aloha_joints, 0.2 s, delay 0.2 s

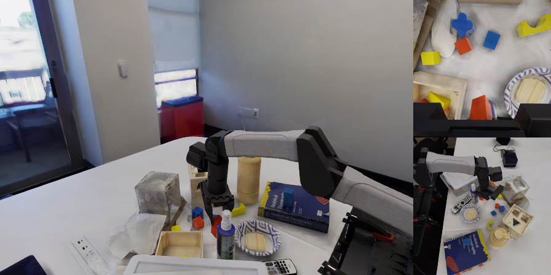R joints 3 166 155 -71 4 44, 525 49 118, 13 -7 -99, -65 -76 -3, 33. Camera 174 512 619, 60 -71 -37, -77 -63 -2
[0.060, 2.901, 2.699, -1.247, 0.075, 0.766, 0.45]

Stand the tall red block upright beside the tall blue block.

[0.067, 2.865, 2.701, -1.301, 0.106, 0.777, 0.25]
